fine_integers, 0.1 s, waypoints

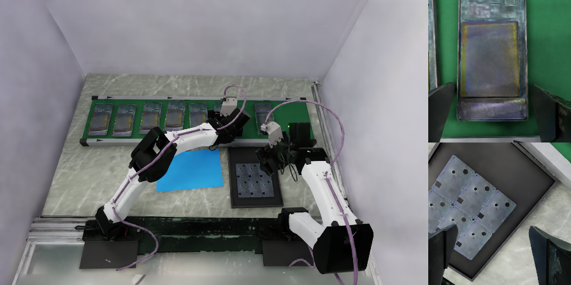R 230 -252 115, 47 37 -80, 63 -78 2, 86. L 417 -89 52, 81 0 -59, -2 -100 -3, 86. Camera -181 -15 962, 49 -3 -87, -1 -100 3
22953,-25192,11484,-26449,-9477,-8872,8561,41682,-8896,5207,-27886,466,-14129,8620

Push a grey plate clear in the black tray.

18429,-23794,10819,-24783,-12521,-7327,4570,41682,-8896,5207,-27891,446,-14188,8620
